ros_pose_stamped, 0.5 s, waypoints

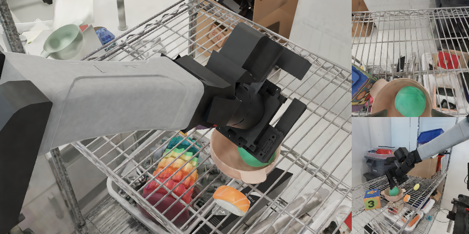R 612 -21 88, 70 -2 -71, -3 -100 -1, 73. Camera 235 -228 605, 47 47 -75, 71 -71 0
pose: {position: {x: 0.6121, y: -0.0214, z: 0.0878}, orientation: {x: 0.924, y: -0.016, z: 0.381, w: 0.002}}
gripper: {position: 0.0728}

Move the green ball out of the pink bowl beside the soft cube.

pose: {position: {x: 0.6322, y: -0.0240, z: 0.0413}, orientation: {x: 0.924, y: -0.015, z: 0.383, w: 0.003}}
